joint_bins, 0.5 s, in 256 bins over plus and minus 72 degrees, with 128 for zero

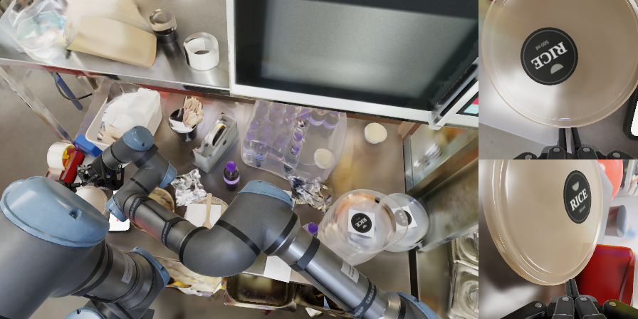R joints -27 -165 -42 -24 126 -126, 410 570 32, -30 71 -64, -23 60 77, 0. L joints -26 -91 -149 -32 89 42, 254 513 33, 0 -4 -100, 37 -93 3, 8. Camera 77 -6 1040, 45 8 -89, 17 -99 0

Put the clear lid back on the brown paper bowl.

128 132 125 127 128 128 0 127 136 130 118 128 128 22
